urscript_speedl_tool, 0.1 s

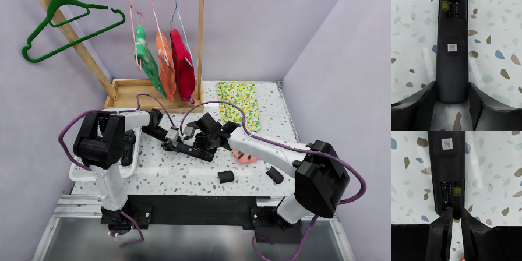R 53 646 241, -34 93 16, 31 -5 95, 9. L -79 683 274, 85 44 -28, -31 -1 -95, 46. Camera 703, 0 88 47, 100 0 0

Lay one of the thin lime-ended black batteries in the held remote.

speedl(in_tool([0.000, 0.000, 0.000, 0.00, 0.00, 0.00]), a=5) # right
rq_move(255) # right
speedl(in_tool([0.000, 0.000, 0.000, 0.00, 0.00, 0.00]), a=5) # left
rq_move(255) # left
